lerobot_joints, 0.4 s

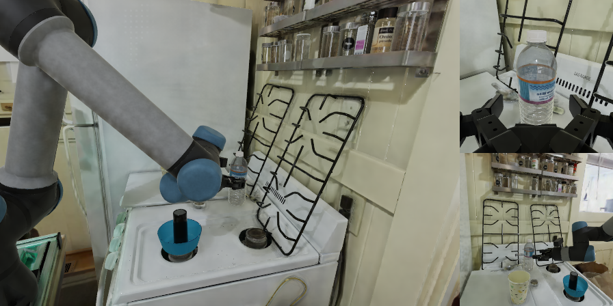R joints -204 -71 113 -16 37 -201, 608 91 147, 82 51 -26, 53 -85 0, 85. Camera 234 -558 478, 47 83 -31, 88 -48 5
{"j1.pos": -204.1, "j2.pos": -71.0, "j3.pos": 113.3, "j4.pos": -16.3, "j5.pos": 37.0, "j6.pos": -201.4, "grip.pos": 100}

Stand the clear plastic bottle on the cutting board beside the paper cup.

{"j1.pos": -201.3, "j2.pos": -68.6, "j3.pos": 110.5, "j4.pos": -17.6, "j5.pos": 39.6, "j6.pos": -199.3, "grip.pos": 100}
